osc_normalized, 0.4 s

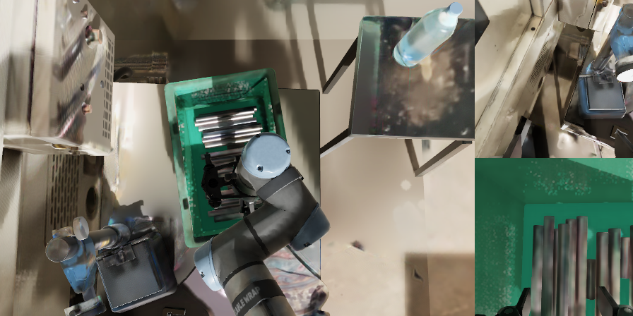R 592 -242 78, -14 20 -97, 97 -15 -17, 68. L 363 225 427, 47 0 -88, 0 -100 0, 88. Camera 572 -242 1020, 11 -2 -99, -34 -94 -2

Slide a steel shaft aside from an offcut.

[0.045, -0.002, -0.040, -0.063, -0.031, -0.202, -0.56, 0.000, 0.000, 0.000, 0.000, 0.000, 0.000, -1.00]
